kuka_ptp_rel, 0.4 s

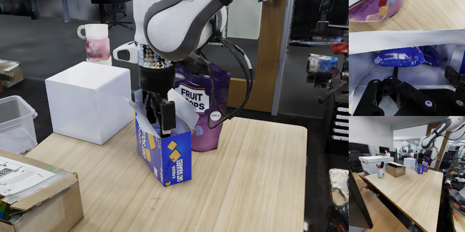R joints -14 11 0 -125 0 138 -50, 541 -134 107, 0 0 -100, -59 81 0, 88. Camera 318 580 532, 22 -86 -46, -97 -25 0

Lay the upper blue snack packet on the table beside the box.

PTP_REL {A1 0.43, A2 1.53, A3 -1.07, A4 -2.29, A5 -5.41, A6 7.41, A7 5.18}
